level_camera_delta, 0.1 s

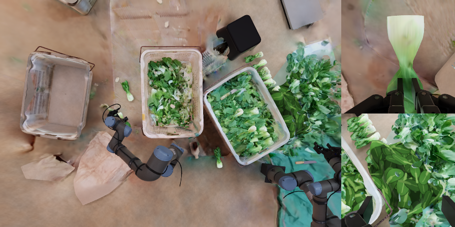R 1126 1574 -337, 5 87 49, 99 1 -12, 88. L -284 1964 -228, 17 98 -13, 83 -7 56, 13. Camera 2193, 5 100 -8, 100 -5 0

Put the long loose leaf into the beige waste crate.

L510429522498498500487
